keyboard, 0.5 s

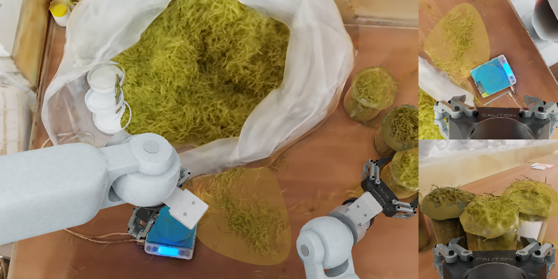R 423 1186 282, 72 44 53, 59 0 -81, 96. L -85 1039 185, 0 100 0, -58 0 -82, 101. Camera 1250, 0 96 29, 100 0 0

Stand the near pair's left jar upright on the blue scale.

R> d8 w5 x2
